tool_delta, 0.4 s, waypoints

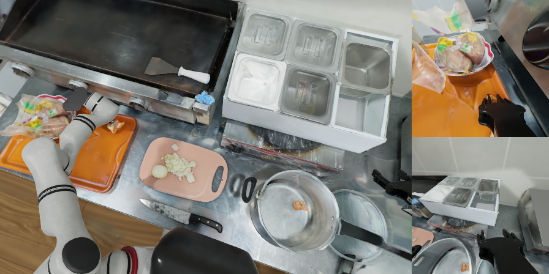R 487 591 119, 1 67 74, 100 0 -2, 62. L -457 876 416, -43 86 26, 51 0 86, 22. Camera 901, 0 93 36, 100 0 0

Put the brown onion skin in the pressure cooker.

R500501500500500500501 L505500491500500500493
